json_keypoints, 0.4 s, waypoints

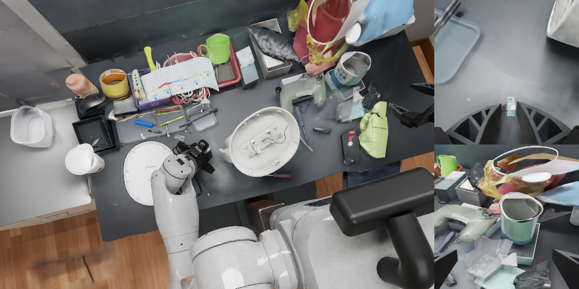R 256 -402 229, 74 33 -58, 40 -92 -2, 89. L 290 190 22, 32 -44 -84, -81 -58 0, 25. Camera 123 194 1009, 18 -5 -98, -26 -97 0
{"right": {"points": [166.5, -442.0, 298.2, 234.0, -351.6, 229.9, 277.5, -452.0, 227.7]}, "left": {"points": [251.6, 242.5, 122.9, 271.3, 176.9, 21.8, 307.9, 203.2, 21.9]}}

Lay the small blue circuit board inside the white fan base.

{"left": {"points": [252.8, 239.6, 109.1, 273.2, 174.0, 8.3, 308.7, 199.7, 8.3]}}
